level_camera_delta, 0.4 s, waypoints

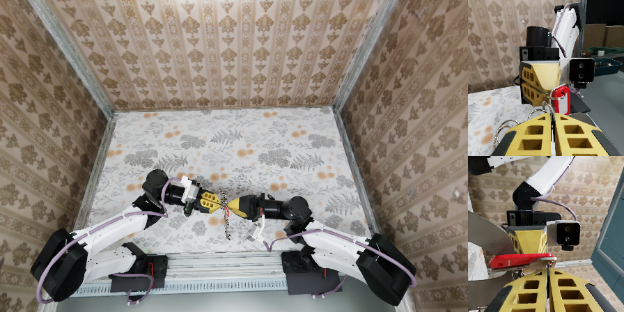R -15 703 269, -98 -22 2, 22 -97 -9, 1. L -58 713 276, 97 0 -24, -24 3 -97, 2. Camera 973, -1 85 53, 100 1 0

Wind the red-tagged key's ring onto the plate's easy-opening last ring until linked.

R501505499499500498499 L500500500500501500498
